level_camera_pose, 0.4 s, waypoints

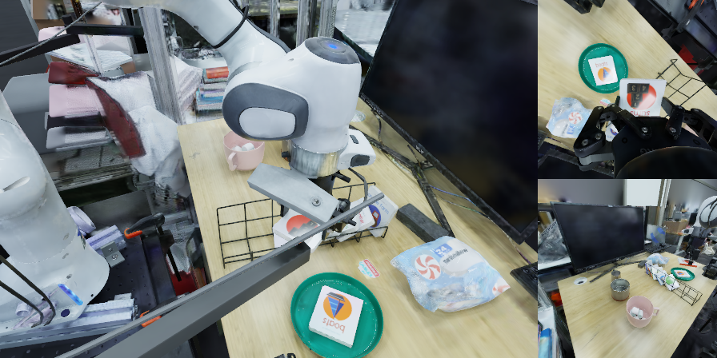R 67 489 422, -3 100 4, -81 -5 58, 87. Camera 667, 0 66 75, 100 0 0
R517622355497600504419495558087

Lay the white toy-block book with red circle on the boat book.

R530639335494600502410493544075
